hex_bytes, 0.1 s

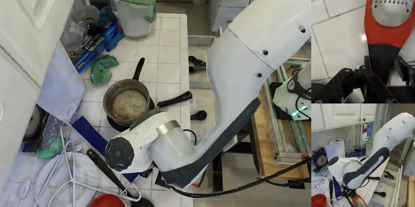R 3 733 160, 23 95 20, -32 27 -91, 44. Camera 755, 0 89 46, 100 0 0

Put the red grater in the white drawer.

8C978876974A7E3886EC3
